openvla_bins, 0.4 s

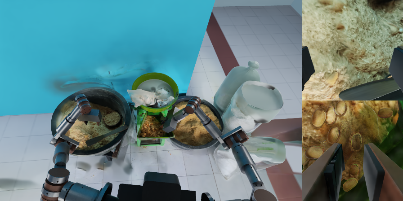R 78 162 1223, -47 41 78, 31 -76 58, 19. L -396 152 1243, -3 57 82, 100 8 -1, 72. Camera 1741, 3 -57 -82

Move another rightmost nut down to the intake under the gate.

130 131 133 123 122 111 59 128 128 128 128 128 128 255
